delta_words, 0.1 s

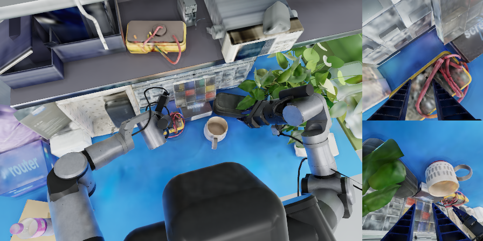R 244 854 383, -39 88 27, -58 -1 -82, 32. L -85 944 416, 8 83 55, 95 11 -30, 41. Camera 1021, 0 92 39, 100 0 0

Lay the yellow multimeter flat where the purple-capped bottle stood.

R right 0 L right 1 near 5 tipnear 1 cw 9 tipleft 2 open 12
